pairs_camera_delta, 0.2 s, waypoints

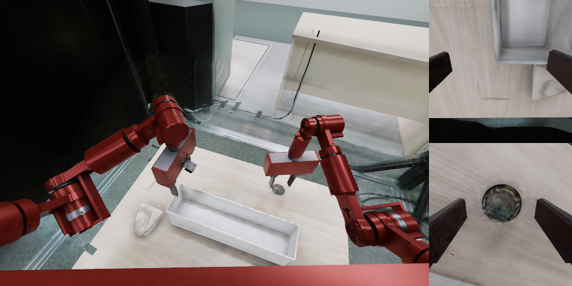R 251 154 778, -1 65 76, 100 -6 6, 65. L -106 120 668, 0 66 75, -35 71 -61, 94. Base. Camera 727, 0 -66 -75

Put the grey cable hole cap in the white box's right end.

R: position x=+0 y=+0 z=+1 grip=-2 | L: position x=+0 y=+0 z=+0 grip=+1
